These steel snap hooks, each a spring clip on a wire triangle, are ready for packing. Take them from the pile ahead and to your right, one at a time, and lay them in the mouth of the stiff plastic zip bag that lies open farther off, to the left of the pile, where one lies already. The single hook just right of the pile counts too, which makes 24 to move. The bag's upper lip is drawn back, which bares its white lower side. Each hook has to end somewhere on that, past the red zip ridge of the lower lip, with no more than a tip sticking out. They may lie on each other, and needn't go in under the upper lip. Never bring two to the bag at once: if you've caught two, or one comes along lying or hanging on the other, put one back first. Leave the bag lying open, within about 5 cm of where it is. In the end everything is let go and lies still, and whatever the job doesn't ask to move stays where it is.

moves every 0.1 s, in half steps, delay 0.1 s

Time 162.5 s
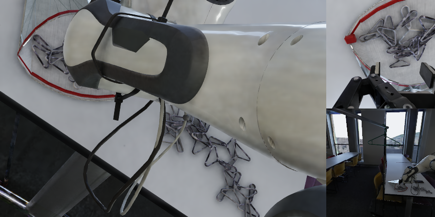C550 R558661375499594535403491523066e561540256

R552476413485490499495
R552480413485488499495
R559482411485488499500
R547482424487490500500
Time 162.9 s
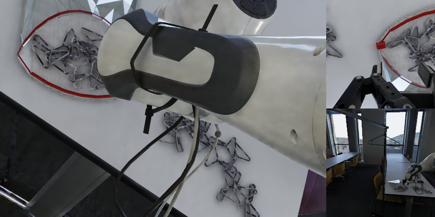C550 R568659367500595530403493522061e565534253

R551482424485488501495
R553482424485488501495
R563484422485488501500
R548482432488490502500
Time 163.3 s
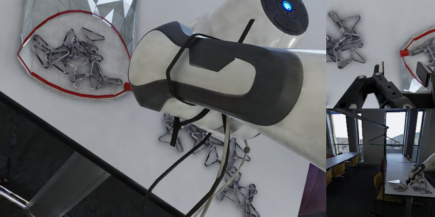C550 R579659360501597525402495520056e570531250

R550484431488490502495
R551484429486488503495
R558484426485488501500
R543484436488490502500
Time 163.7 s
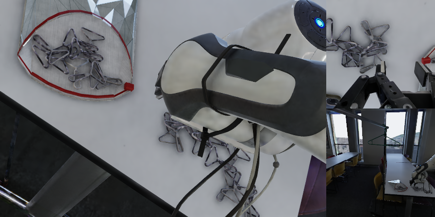C550 R590659354501598521402497518051e575529248

R547484436488490502495
R549484434486488503495
R557484429486488503500
R546484439489488504500
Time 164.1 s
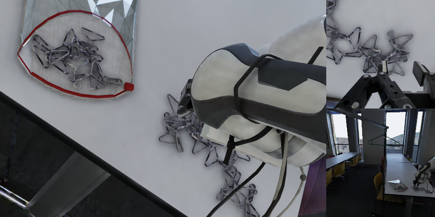C550 R600660348501599516401499516046e579528246

R548484438489488504495
R549484436489488504495
R556484431486488503500
R540484441489490504500
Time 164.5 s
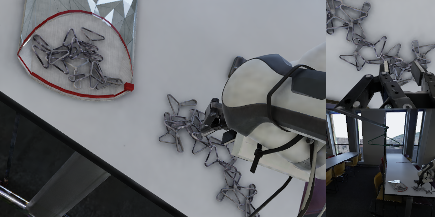C550 R611660342501599512401500513041e583527244

R544484440489490504495
R551484439488488502495
R556484437488488502500
R546482445490490501500
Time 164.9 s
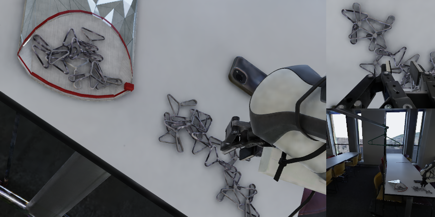C550 R621660336501600507401500511036e587526242

R540482452490490501495
R531482457492490503495
R524482462492490503500
R522482467492490503500
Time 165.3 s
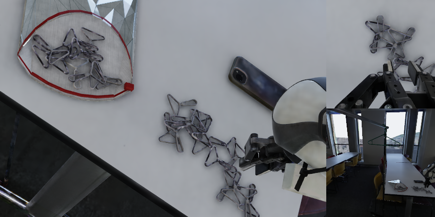C550 R629660330501600504400501509031e589526241

R517482471492492503500
R508482476494492502500
R505482477495492504500
R505484477495492504500
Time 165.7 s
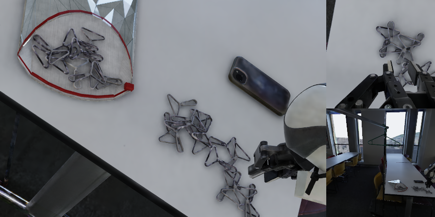C550 R633660328501600503400501508031e591526241

R506484476495492504500
R509484478495494504500
R507484478494494502500
R502484482495494504500
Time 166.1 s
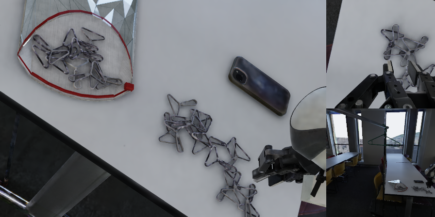C550 R635660327501600502400501507031e591526240

R495486485497492503500
R492486488497494503500
R492486488497494503500
R492486488497494503500
